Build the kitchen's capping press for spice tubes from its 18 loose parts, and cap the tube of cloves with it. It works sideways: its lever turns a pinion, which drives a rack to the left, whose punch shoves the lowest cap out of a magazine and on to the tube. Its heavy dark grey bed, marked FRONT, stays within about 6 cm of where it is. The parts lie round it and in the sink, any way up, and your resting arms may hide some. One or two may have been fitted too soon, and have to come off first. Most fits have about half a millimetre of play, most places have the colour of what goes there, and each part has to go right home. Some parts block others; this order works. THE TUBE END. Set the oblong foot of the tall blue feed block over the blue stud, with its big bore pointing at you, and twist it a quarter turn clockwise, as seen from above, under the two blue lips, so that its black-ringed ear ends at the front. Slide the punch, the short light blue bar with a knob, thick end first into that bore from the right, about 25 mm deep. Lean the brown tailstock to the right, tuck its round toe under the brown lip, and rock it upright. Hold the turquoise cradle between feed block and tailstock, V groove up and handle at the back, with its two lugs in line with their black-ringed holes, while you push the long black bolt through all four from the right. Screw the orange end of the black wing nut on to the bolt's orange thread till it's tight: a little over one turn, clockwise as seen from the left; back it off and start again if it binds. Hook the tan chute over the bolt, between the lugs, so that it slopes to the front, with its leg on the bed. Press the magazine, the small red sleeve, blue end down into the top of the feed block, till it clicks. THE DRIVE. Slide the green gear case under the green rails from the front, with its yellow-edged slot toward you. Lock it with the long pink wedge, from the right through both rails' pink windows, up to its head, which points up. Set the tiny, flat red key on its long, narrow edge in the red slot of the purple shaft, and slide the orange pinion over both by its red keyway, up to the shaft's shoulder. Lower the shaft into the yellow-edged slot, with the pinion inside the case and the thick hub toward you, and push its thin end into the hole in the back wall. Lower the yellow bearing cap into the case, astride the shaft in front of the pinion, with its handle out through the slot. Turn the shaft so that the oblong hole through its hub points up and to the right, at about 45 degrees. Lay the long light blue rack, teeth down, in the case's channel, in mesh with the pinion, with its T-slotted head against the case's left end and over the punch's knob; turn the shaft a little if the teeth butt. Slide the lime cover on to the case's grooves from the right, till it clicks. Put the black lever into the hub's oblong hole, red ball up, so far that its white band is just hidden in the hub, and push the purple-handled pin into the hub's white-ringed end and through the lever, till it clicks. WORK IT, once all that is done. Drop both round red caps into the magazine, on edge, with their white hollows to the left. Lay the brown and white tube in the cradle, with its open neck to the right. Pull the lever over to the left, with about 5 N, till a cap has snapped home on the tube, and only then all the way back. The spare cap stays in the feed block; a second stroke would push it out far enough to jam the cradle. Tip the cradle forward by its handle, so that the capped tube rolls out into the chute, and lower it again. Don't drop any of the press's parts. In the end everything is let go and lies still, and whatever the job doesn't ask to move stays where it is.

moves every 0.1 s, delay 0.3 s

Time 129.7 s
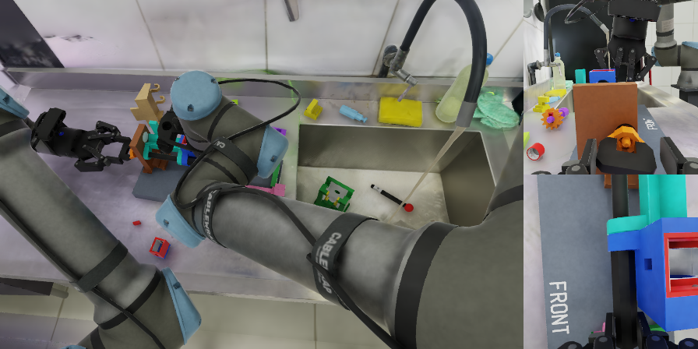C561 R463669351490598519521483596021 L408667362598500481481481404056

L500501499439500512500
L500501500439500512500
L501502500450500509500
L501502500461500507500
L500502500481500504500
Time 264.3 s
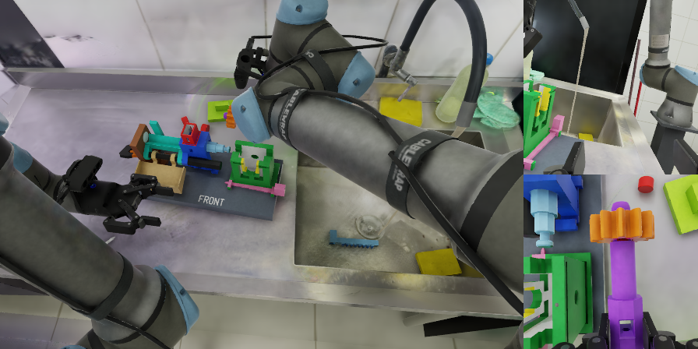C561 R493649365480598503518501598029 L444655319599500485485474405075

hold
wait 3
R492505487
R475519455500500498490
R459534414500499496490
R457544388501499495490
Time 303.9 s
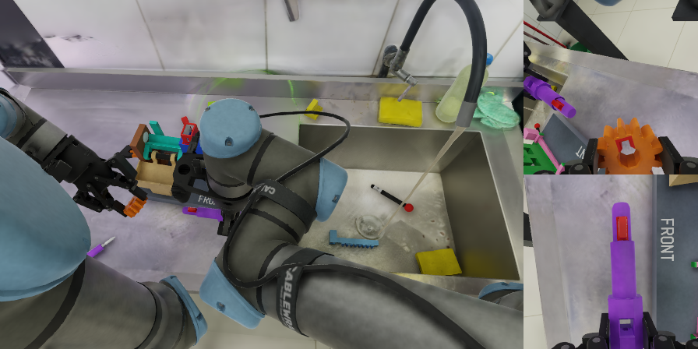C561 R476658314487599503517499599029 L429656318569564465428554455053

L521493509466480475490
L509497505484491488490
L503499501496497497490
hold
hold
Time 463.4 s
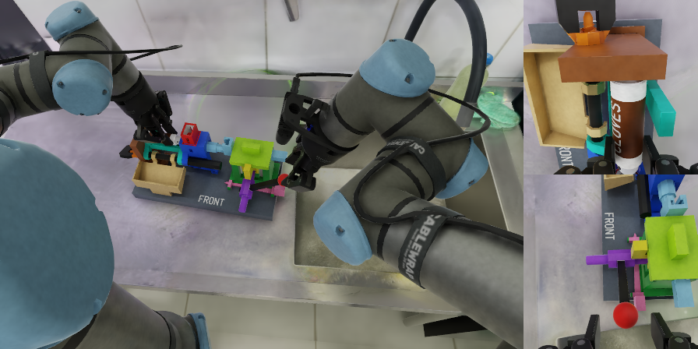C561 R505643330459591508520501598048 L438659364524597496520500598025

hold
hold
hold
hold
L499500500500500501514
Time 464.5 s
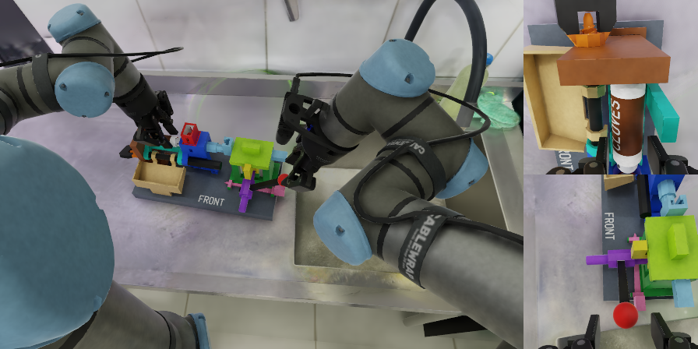C561 R505643330459591508520501598048 L438659364524597496520500598035

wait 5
L499495500
L497489500
L496484501
L496482502
L497482502
L497483502
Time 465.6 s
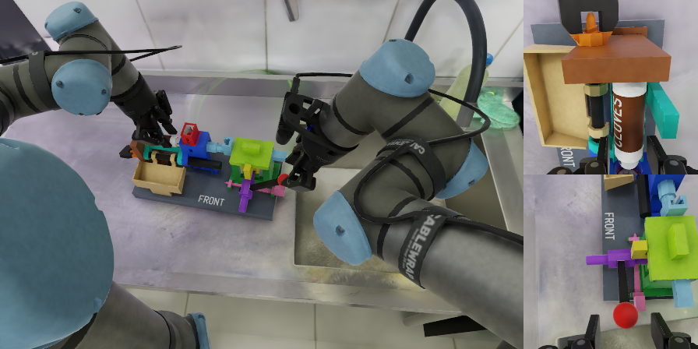C561 R505643330459591508520501598048 L437658364524597495519500598035

L498483502
L499482501
L499481501
L499481501
L499482502
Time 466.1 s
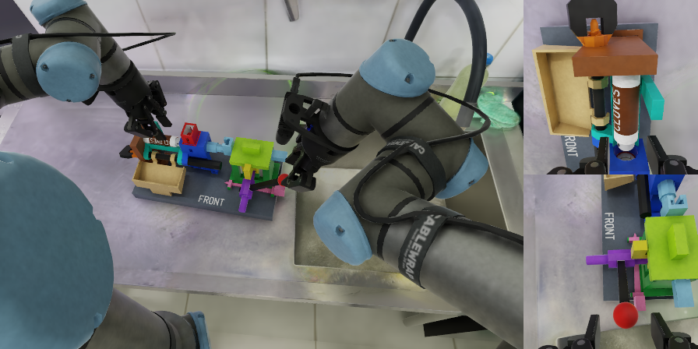C561 R505643330459591508520501598048 L436650364524597495519500598035

L500486501
L500486501
L500484501
L500481501
L500482501
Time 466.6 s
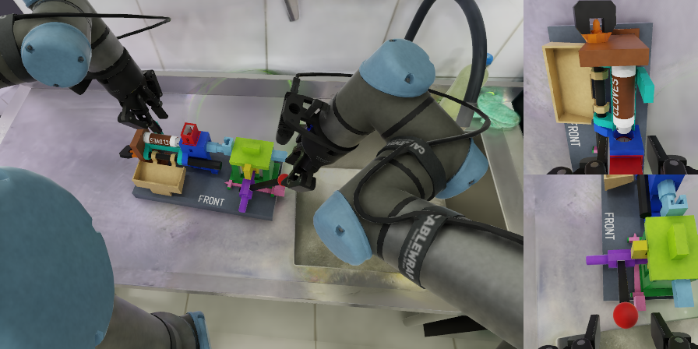C561 R505643330459591508520501598048 L436644364524597495519500598035

L500483501
L500483501
L500489500
L500494501
L500498501
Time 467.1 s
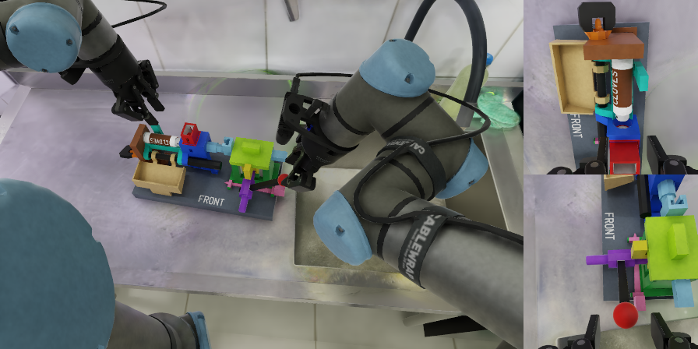C561 R505643330459591508520501598048 L436636364524597495519500598035

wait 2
L500499501500499501500
L499500501500497501500
L499501501499493502500
L498503502498489502500
L497505502497486503500
L497507503496483504500
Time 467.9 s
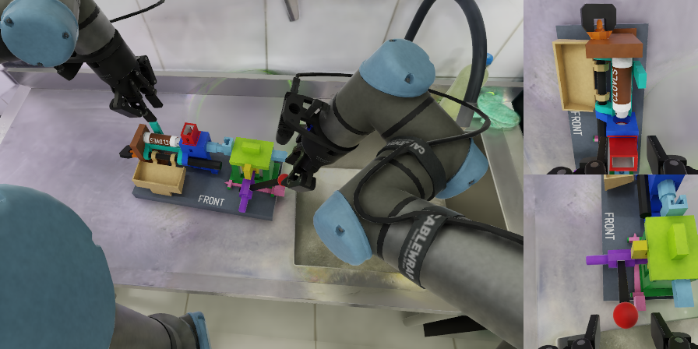C561 R505643330459591508520501598048 L436635364523597496516501599035

L496508502496481505500
L496509503496478505500
L495509503496476505500
L496510504496474505500
L495510504496472505500
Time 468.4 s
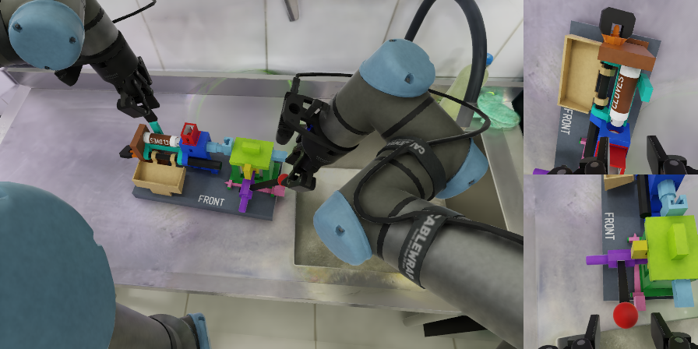C561 R505643330459591508520501598048 L434637366518598496489506599035

L496510504497471505500
L495509504497471505500
L496510504497471505500
L495510504498471505500
L496510504498471505500
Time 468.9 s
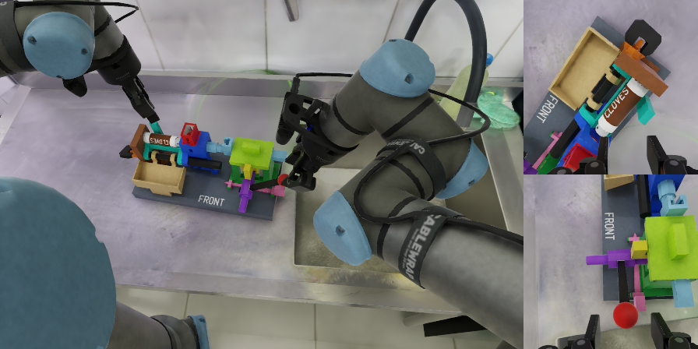C561 R505643330459591508520501598048 L432640368512599497451508587035

L496508503499472505500
L496508504499474504500
L496507503500476503500
L497507503500478503500
L498506502500480503500
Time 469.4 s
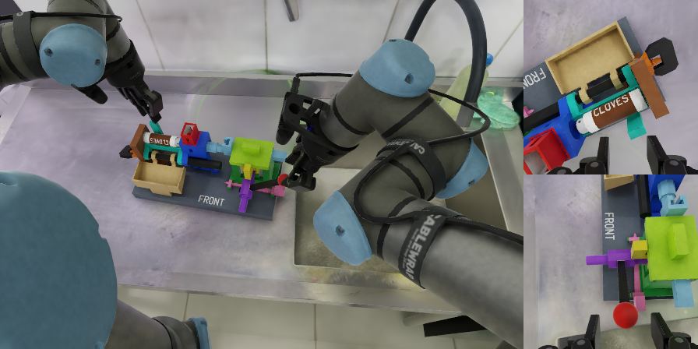C561 R505643330459591508520501598048 L429644370504600499415504553035

L498506502500483503500
L498505502500486502500
L499504501500489501500
L500503501500493500500
L500502500
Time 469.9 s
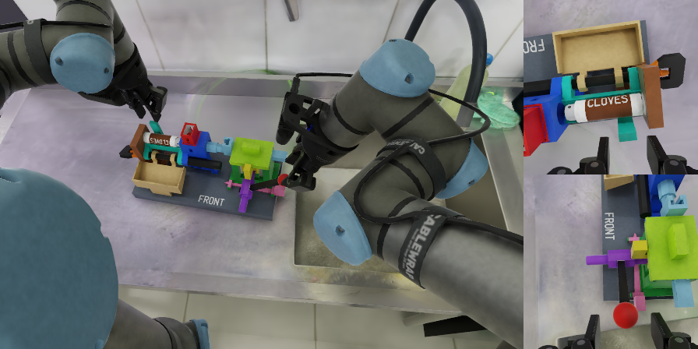C561 R505643330459591508520501598048 L428646371500600500403500525035

hold
hold
hold
hold
hold
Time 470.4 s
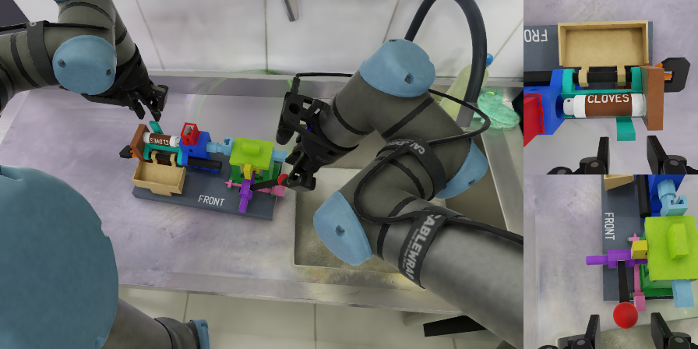C561 R505643330459591508520501598048 L428647371500600500402500519035

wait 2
R499503501
R497506501
R496509501
R497507500
R498506500
R498506501
R497507501
R497507501
R498506500
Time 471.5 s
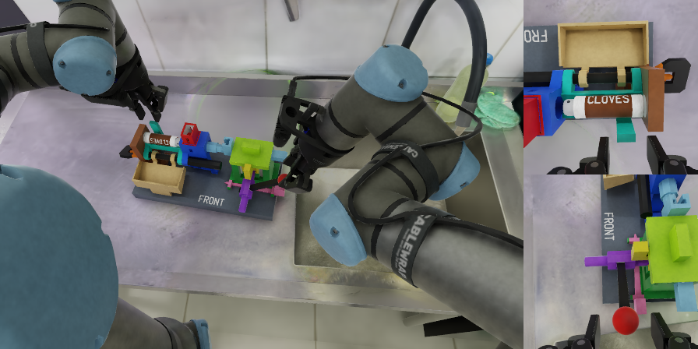C561 R503646331459591508520501598048 L428647371500600500402500519035

R498505500
R499504500
R498504500
R499504500
R499504500
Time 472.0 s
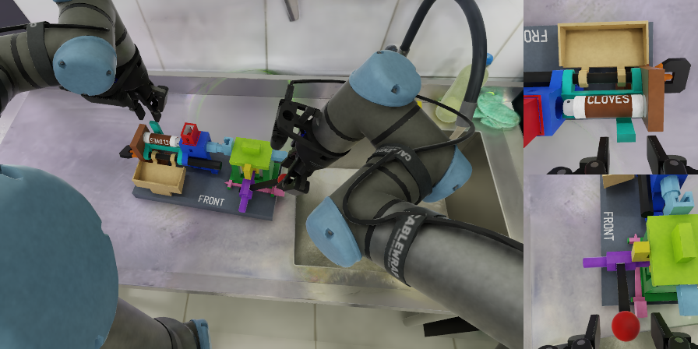C561 R503648331459591508520501598048 L428647371500600500402500519035

R499503500
R499503500
R499503500
R499504500
R499504500
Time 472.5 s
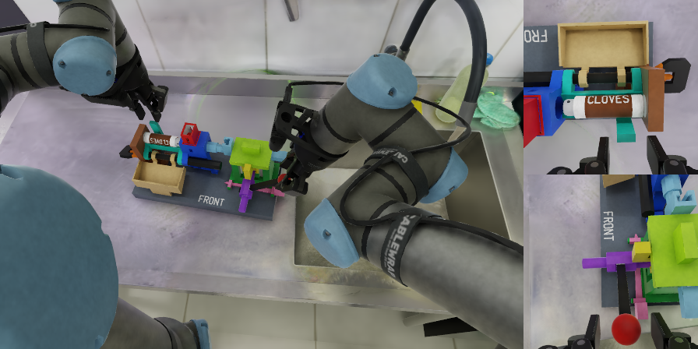C561 R502649331459591508520501598048 L428647371500600500402500519035

R499504500
R499503500
R499503500
R499503500
R499503500
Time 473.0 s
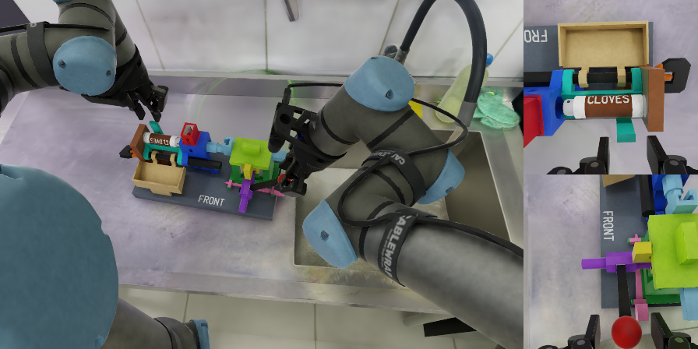C561 R502650331459591508520501598048 L428647371500600500402500519035

R499503500500500500460
R499502500500500500460
R500501499500500500460
R500501499500500500471
R500501499500500500473
